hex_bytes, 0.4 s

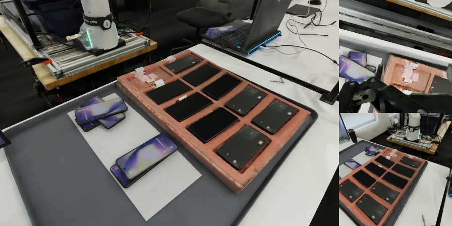R -199 113 634, -17 95 24, 52 -12 84, 88. Camera 466, 1 69 72, 100 -2 0

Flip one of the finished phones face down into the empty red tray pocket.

5E85DDB139DD949500000
